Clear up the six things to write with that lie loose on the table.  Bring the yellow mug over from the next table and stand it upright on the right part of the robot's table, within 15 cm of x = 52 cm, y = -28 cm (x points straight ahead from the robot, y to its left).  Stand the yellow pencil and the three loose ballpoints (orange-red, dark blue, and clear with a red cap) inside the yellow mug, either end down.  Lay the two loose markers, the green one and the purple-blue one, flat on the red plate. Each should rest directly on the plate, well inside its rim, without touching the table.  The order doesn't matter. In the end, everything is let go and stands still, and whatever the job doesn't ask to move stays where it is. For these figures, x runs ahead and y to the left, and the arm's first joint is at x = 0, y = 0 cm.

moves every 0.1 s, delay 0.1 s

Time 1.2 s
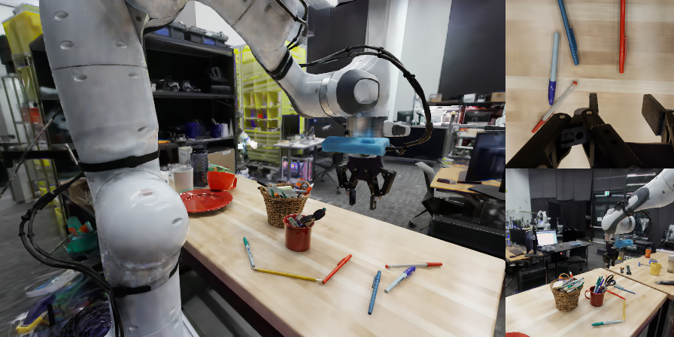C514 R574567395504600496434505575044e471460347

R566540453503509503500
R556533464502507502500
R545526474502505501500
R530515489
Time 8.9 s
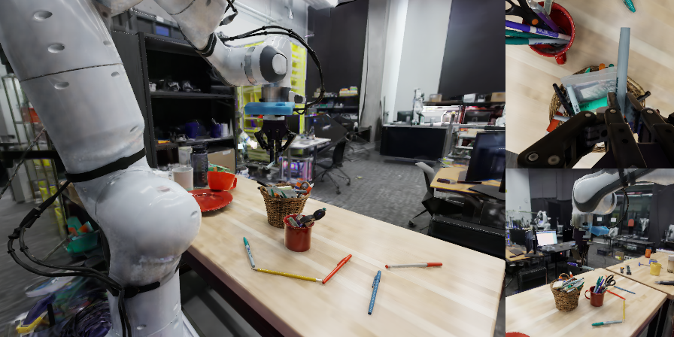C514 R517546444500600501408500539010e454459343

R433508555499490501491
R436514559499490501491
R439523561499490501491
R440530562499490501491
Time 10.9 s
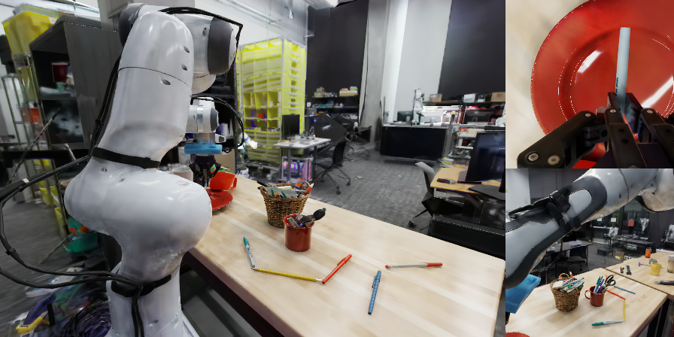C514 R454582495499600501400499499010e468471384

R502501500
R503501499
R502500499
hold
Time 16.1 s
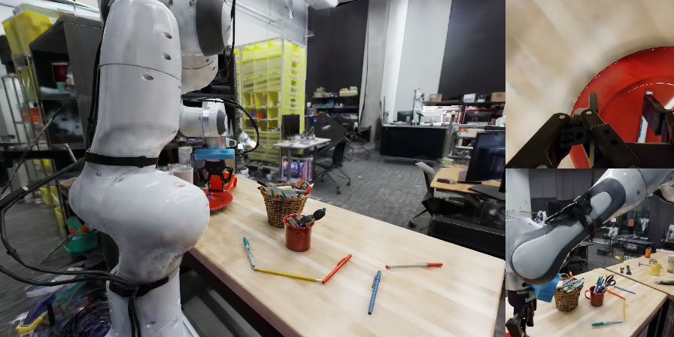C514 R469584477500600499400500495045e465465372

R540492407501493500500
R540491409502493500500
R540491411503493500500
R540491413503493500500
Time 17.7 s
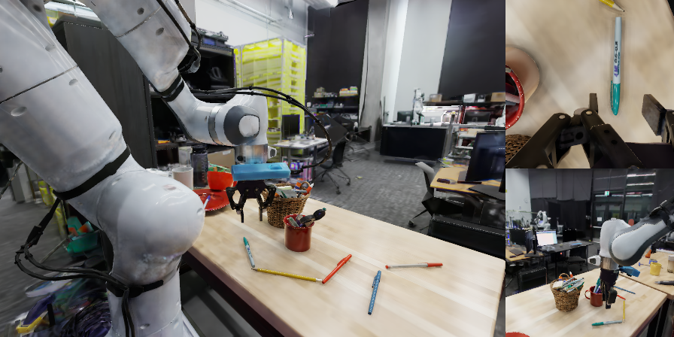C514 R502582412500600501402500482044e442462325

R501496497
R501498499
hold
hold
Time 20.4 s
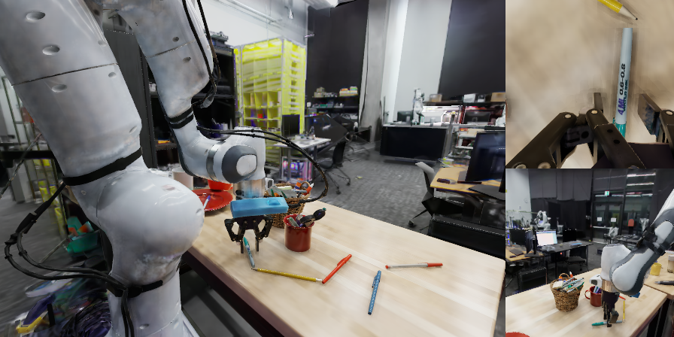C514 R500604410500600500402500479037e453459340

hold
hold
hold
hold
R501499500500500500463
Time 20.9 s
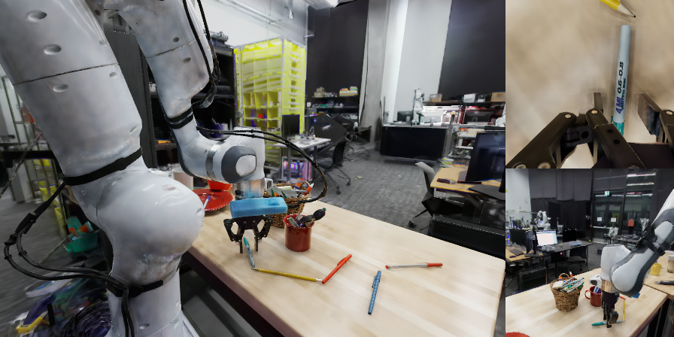C514 R500604410500600500402500479037e453459340

R501499500500500500463
R501499500500500500466
R500499500500500500476
R500499500500500500486
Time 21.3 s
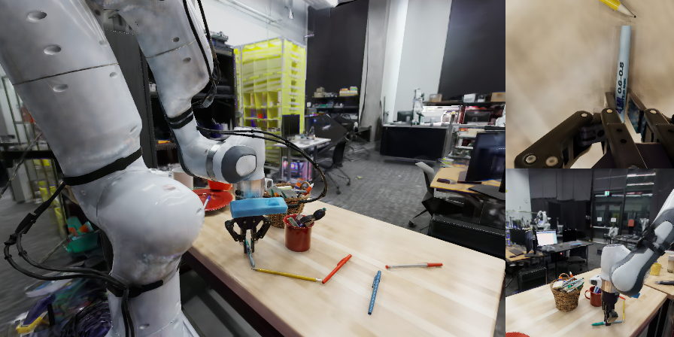C514 R500604410500600500402500479012e453459340

R500499500500500500491
R500499500500500500491
R500499500500500500491
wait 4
R500485500
R500470500
R493456510
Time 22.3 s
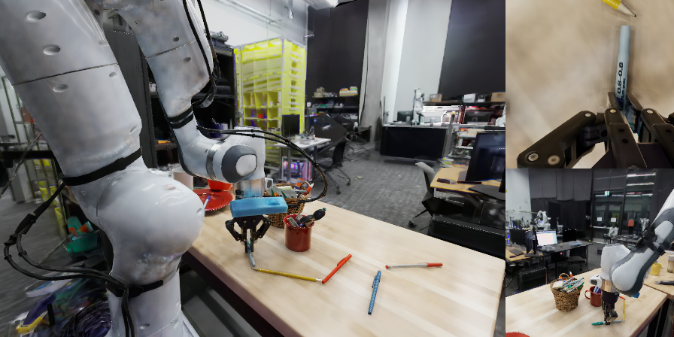C514 R500603410500600500402500479010e452459339

R486447519500501500491
R473456539500503499491
R462470554500505499491
R454485565498505500491
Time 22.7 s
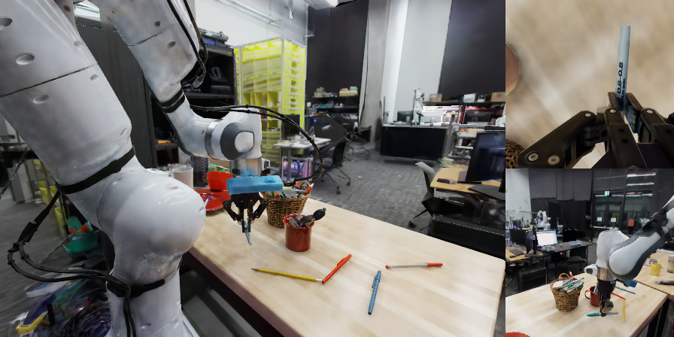C514 R496589418501600502402501480010e447460332

R451495570497505501491
R451500574497506503491
R452504576496506504491
R453505578496507504491
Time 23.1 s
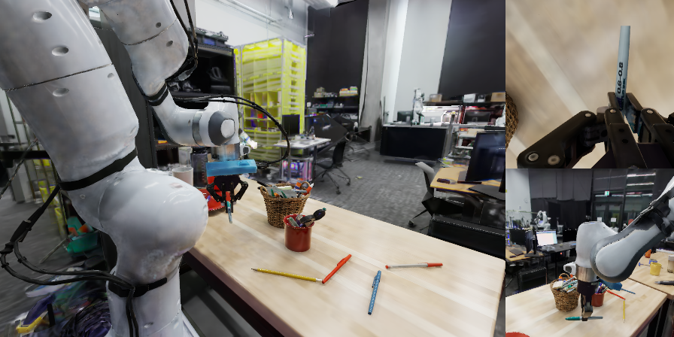C514 R482584438503600504401503485010e448459339

R454505579496506503491
R456505579496506502491
R456505579496506502491
R455505580495506502491
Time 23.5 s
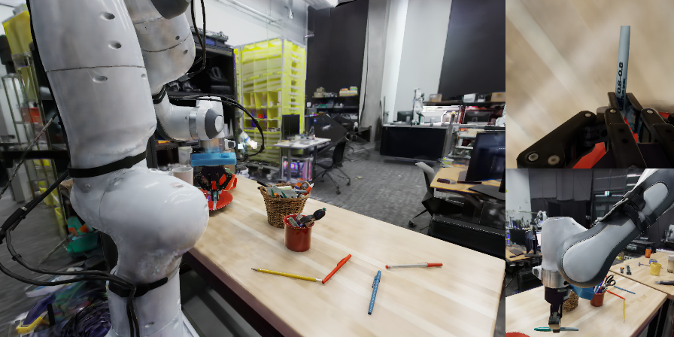C514 R468582460502600504400502491010e455460354

R455506581495506502491
R457506579496506502491
R459507577496506502491
R468508562496505502491
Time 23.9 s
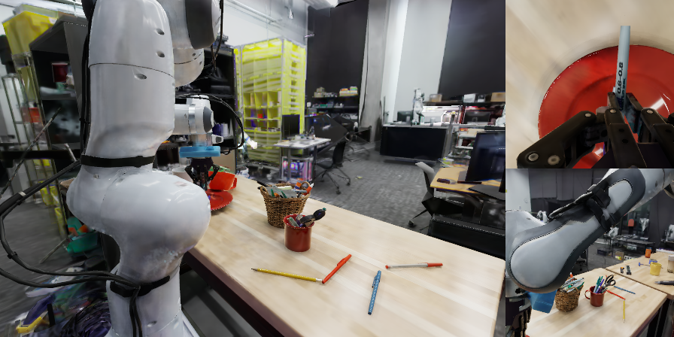C514 R454581482501600503400501496010e463465371

R477509549496504501491
R489509531497502501491
R497508518497502500491
R502507508497501499491
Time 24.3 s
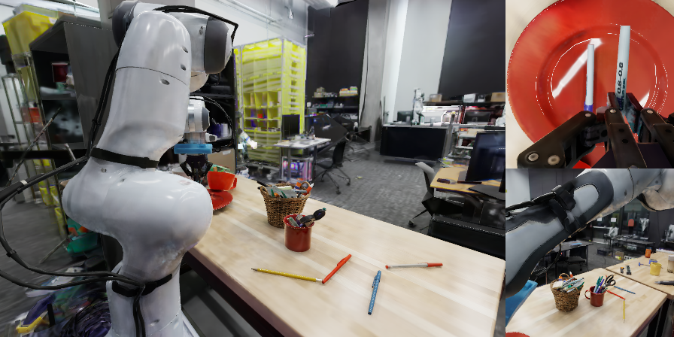C514 R446581495499600502400499499010e466471384

R503506503497501499491
R503506501
R502506501
R501506501
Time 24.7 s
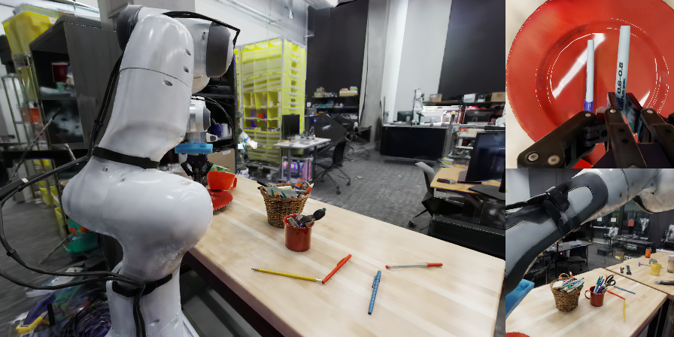C514 R446581496499600501400499499010e466472386

R500505501
R500503501
hold
hold
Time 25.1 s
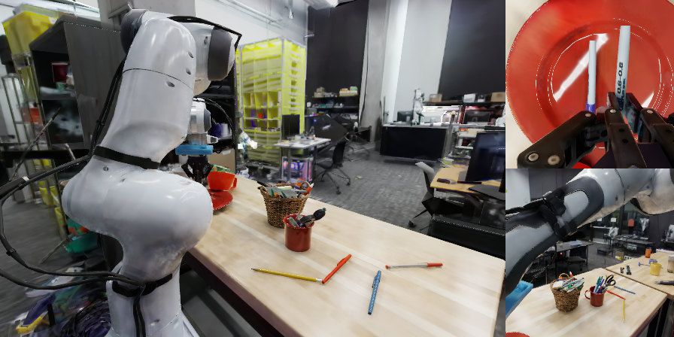C514 R447583497500600499400500500010e467473387

hold
hold
hold
hold
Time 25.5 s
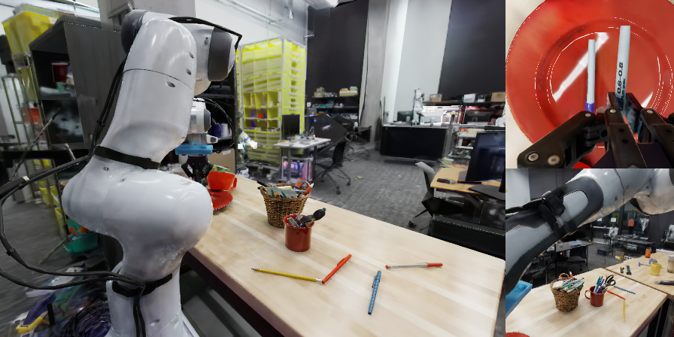C514 R446583497500600500400500500010e467474388

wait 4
R498516505
R494533511
R492549514
R489559518
R491553517
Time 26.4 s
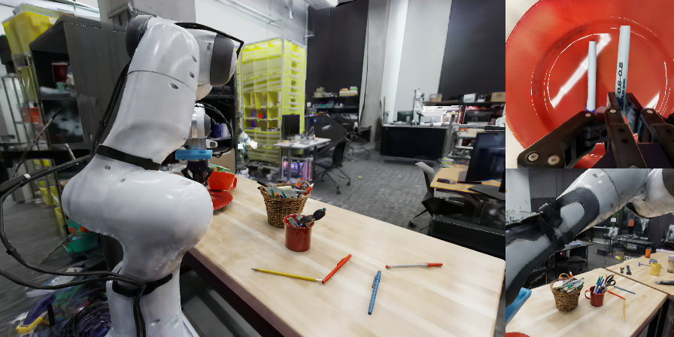C514 R446590497501600498400501500010e468476391

R494542515
R497525513
R498512511
R499504510503500500491
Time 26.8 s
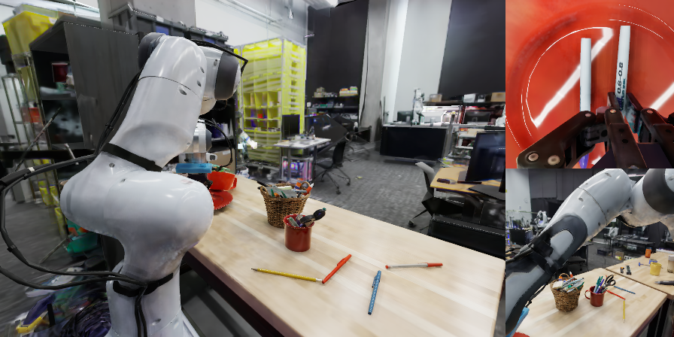C514 R444602499499600497400499500010e469482397

R498502509503500499491
R498502508
R498503507
R499503505
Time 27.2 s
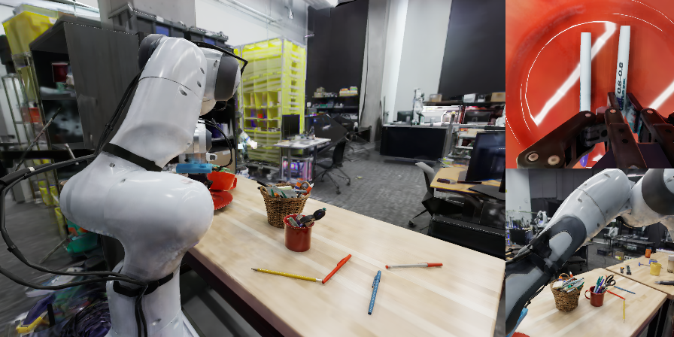C514 R444602500500600498400500500010e469482398

R500503503
R500502502
R500502501
hold
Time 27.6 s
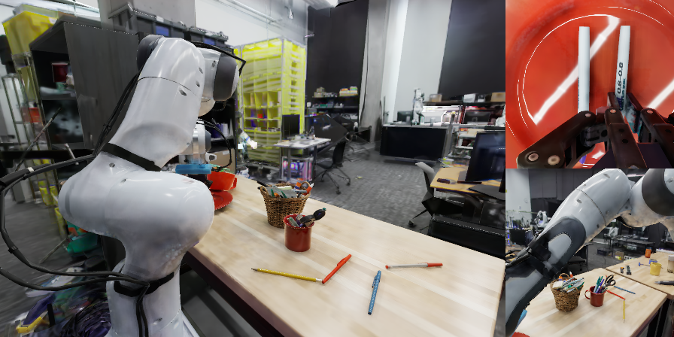C514 R444602501500600500400500500010e468482398

hold
hold
R500501500500500500515
R500501500500500500515
R500501500500500500515
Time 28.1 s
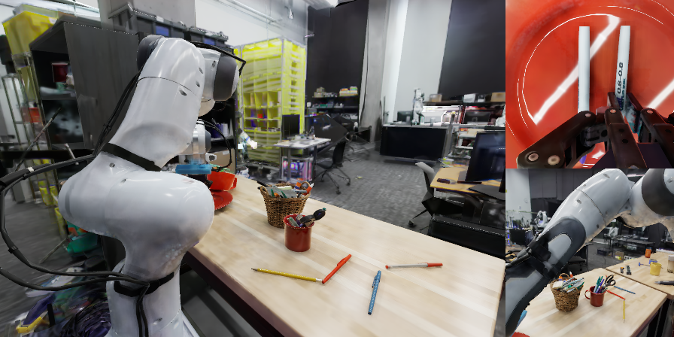C514 R444603501500600500400500500014e468483398

R500500500500500500506
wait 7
R500484499
R500468499
R505449493500501500500
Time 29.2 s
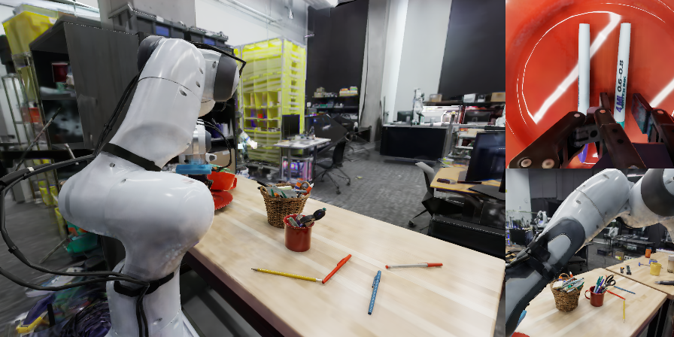C514 R444602502500600501400500500025e468482397

R509434484499502501500
R525437464498506501524
R540445446498510502524
R553458429498512501521
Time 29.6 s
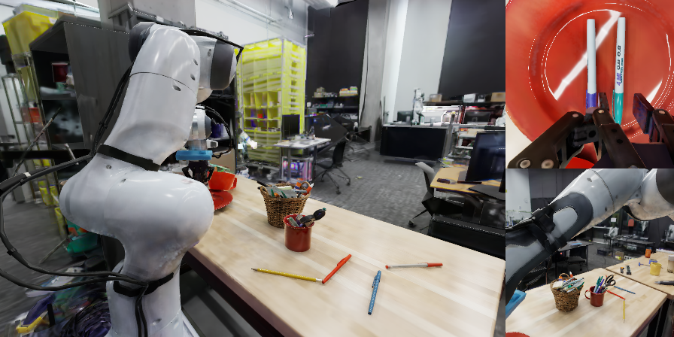C514 R448586502501600503400501505032e467476390

R560468417499513501512
R561471412499514500500
R560472412500514500500
R559472414501515500500
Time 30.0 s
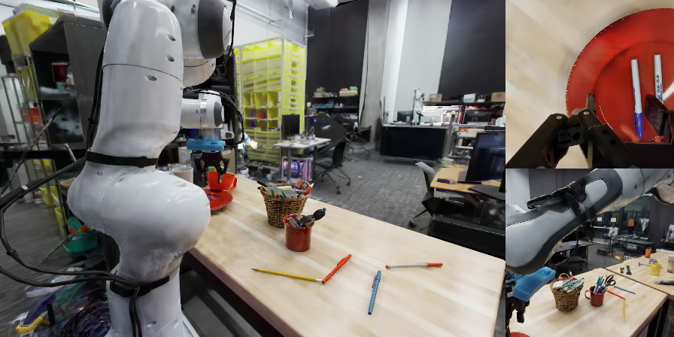C514 R466576485500600501402500520048e465466373

R558472415502515500500
R557473416502515500500
R556474416502515500500
R555477416502515500500
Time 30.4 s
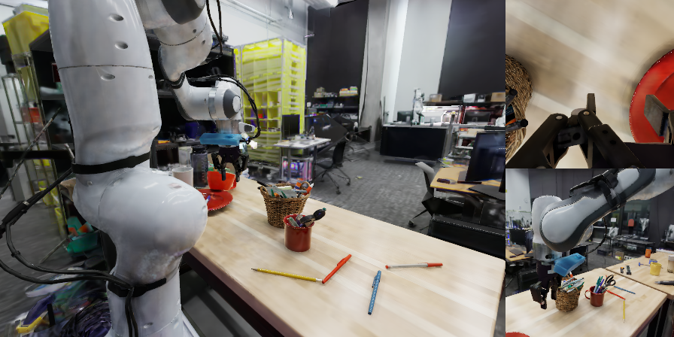C514 R486568465502600502407501537048e458460355

R554479417502514500500
R553483418501514500500
R552486419501515501500
R552490421502515501500
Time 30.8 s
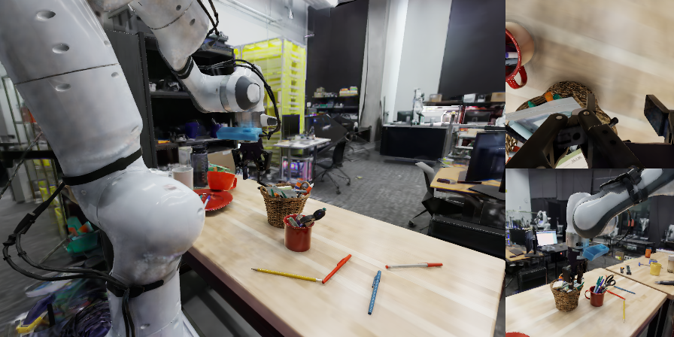C514 R505561443504600503415502553048e451459340

R553493422502515501500
R553497423501514501500
R553500423501514500500
R554502424500514500500
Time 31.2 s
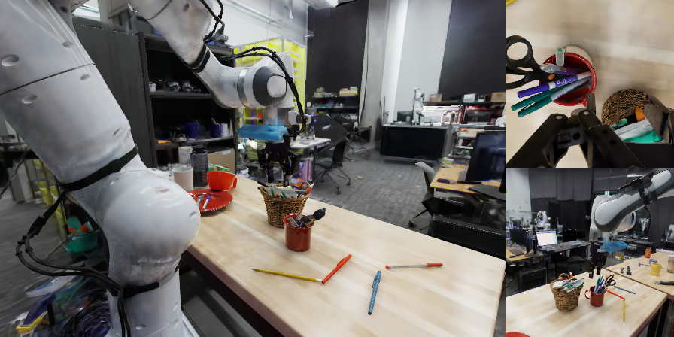C514 R524559423504600505426500567048e446460333

R554503425500514499500
R555504427500514499500
R556504429501514499500
R558505431501514498500
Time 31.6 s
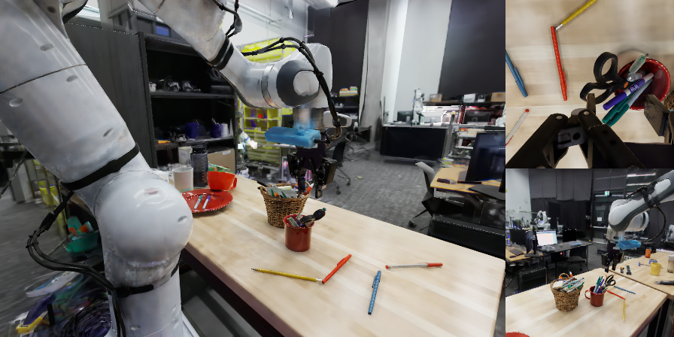C514 R543559401505600505439500580048e445460331

R560506432500514498500
R563506433500514499500
R565506435500514499500
R568506435500514499500
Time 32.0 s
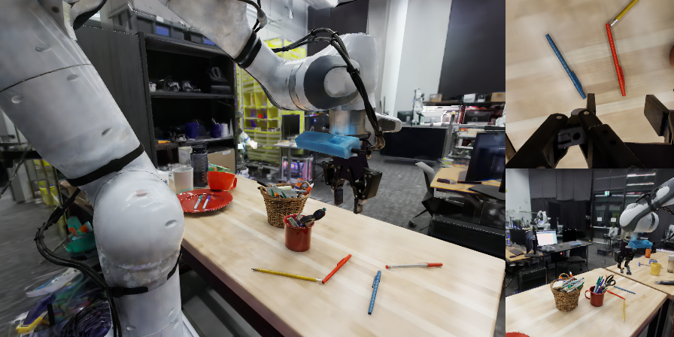C514 R560560380509600505455499589048e449459333

R569507434499514500500
R569507434499514500500
R570507434499514500500
R571507435499514500500
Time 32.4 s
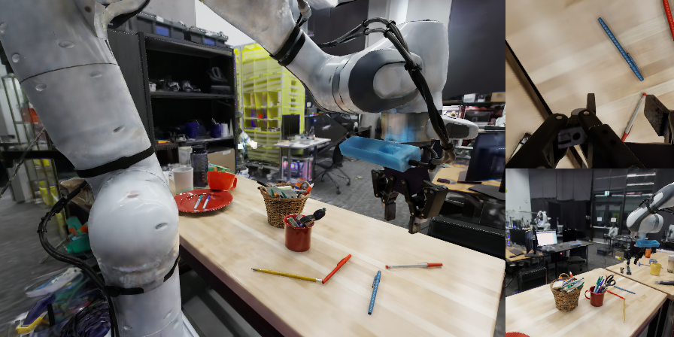C514 R578560359511599504471499596048e460459336

R571507436500514500500
R572507437501514500500
R572508437501514499500
R573508437501514500500
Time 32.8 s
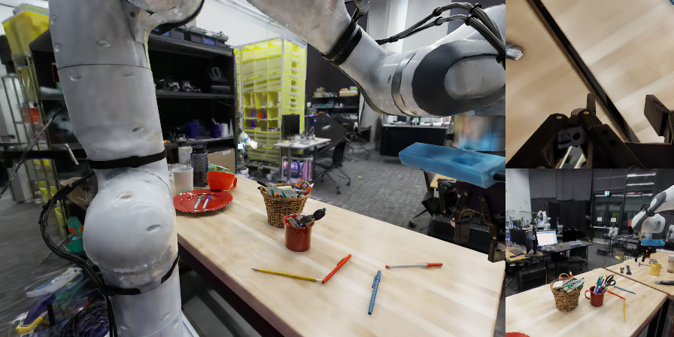C514 R597561339513599501488501599048e475460340

R573508437501514500500
R573509437501514500500
R572509437502514501500
R571509437502514501500
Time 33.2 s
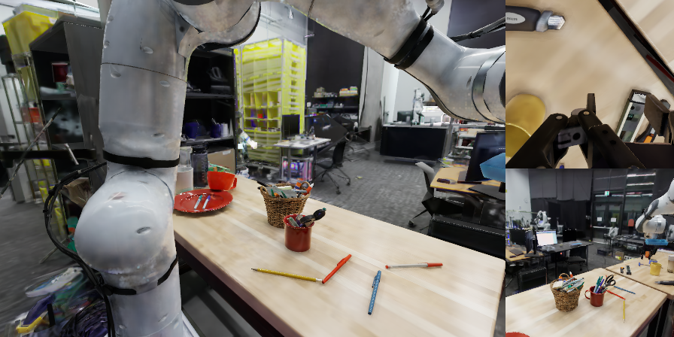C514 R617562319516599497506502600048e493467342

R572509437502514501500
R570509439502514501500
R568510442502514501500
R557510455502511501500
